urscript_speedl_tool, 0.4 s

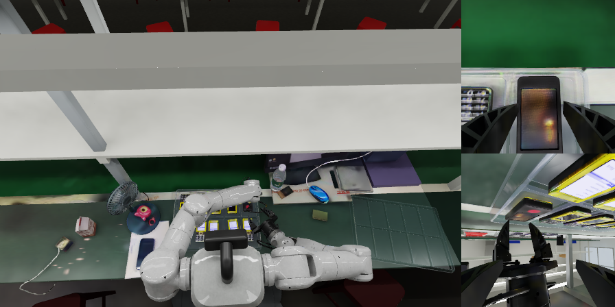R 142 1288 481, -50 34 80, -85 0 -53, 80. L 109 1355 613, -1 94 34, 100 0 3, 61. Camera 1391, 1 83 56, 100 -1 0

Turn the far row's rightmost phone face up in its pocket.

speedl(in_tool([0.000, 0.000, 0.000, 0.00, 0.00, 0.00]), a=5) # right
rq_move(28) # right
speedl(in_tool([-0.013, 0.000, 0.034, 0.00, 0.00, 0.00]), a=5) # left
rq_move(83) # left
